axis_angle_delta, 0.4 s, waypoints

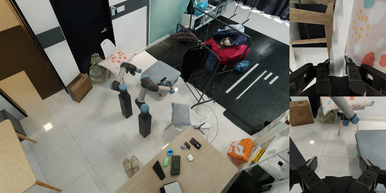R 499 -17 760, -9 81 -57, 99 10 -1, 82. L 540 944 419, 9 100 -1, 0 1 100, 20. Camera -817 -1176 2728, 39 45 -80, 75 -66 0

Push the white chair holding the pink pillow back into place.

right position: 0.0 0.0 0.0; rotation: -0.61 -0.56 0.55 0.1; gripper: 8.2
left position: 1.3 1.6 -0.2; rotation: 0.23 -0.52 0.82 0.1; gripper: 0.0
